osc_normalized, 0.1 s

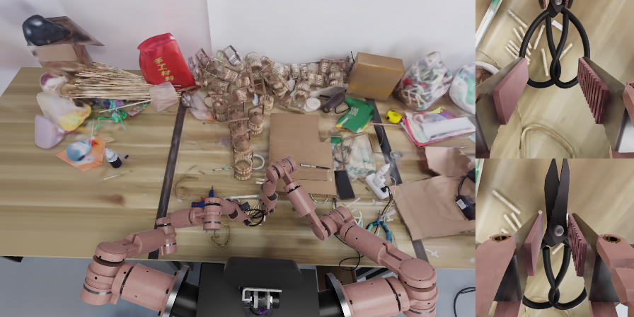R 380 -50 80, 0 0 -100, -85 -53 0, 22. L 335 30 115, 22 -37 -90, -85 -53 1, 44. Camera -119 39 1267, 55 4 -84, 5 -100 -1

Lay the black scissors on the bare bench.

[0.000, 0.000, 0.000, 0.000, 0.000, 0.000, 1.00, 0.009, -0.026, -0.039, -0.010, -0.003, -0.009, 0.27]
